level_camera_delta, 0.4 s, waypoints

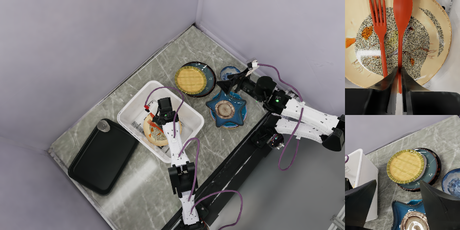R 247 886 459, -70 19 69, 69 41 60, 86. L -34 1057 274, -22 96 20, 66 0 75, 7. Camera 1119, 0 95 30, 100 0 0

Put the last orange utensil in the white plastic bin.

R500500500 L498502505502498502493
